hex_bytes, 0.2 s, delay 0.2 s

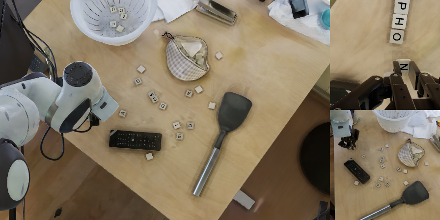R -215 1383 362, -1 100 -1, -9 1 100, 17. Camera 1421, 0 97 26, 100 0 0

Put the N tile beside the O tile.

80A80183180280280DFFF
